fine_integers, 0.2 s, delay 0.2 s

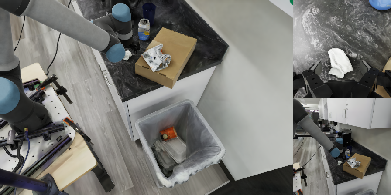R 569 76 35, 10 15 -98, 82 -57 0, 76. Camera 207 -575 781, 31 41 -86, 80 -60 0
56912,7647,3464,-27032,-14059,-2457,7643

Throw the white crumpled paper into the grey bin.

56845,7909,2010,-27088,-14091,-2338,4062
